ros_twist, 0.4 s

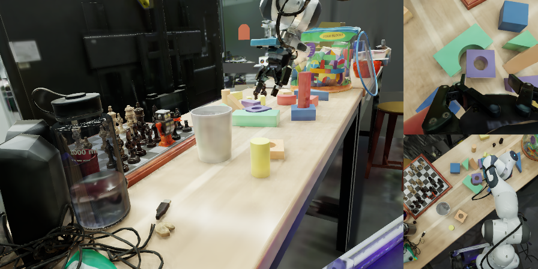R 594 -71 79, 6 48 -87, 100 -9 2, 88. Camera -102 564 263, 84 -44 -32, -49 -86 -11

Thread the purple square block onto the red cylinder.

twist: {linear: {x: 0.000, y: 0.001, z: -0.022}, angular: {x: -0.01, y: 0.00, z: -0.01}}
gripper: {position: 0.088}
